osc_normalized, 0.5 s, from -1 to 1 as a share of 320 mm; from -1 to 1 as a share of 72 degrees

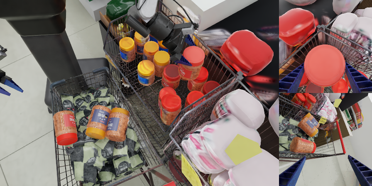R 317 -52 357, 45 83 -33, 57 1 82, 103. L 205 650 354, 32 76 -57, 92 -39 0, 89. Camera 781 389 1142, -47 3 -88, 8 100 -1

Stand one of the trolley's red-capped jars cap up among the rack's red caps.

[0.000, 0.000, 0.000, 0.000, 0.000, 0.000, -1.00, -0.002, -0.003, -0.194, 0.000, 0.000, 0.000, 0.07]
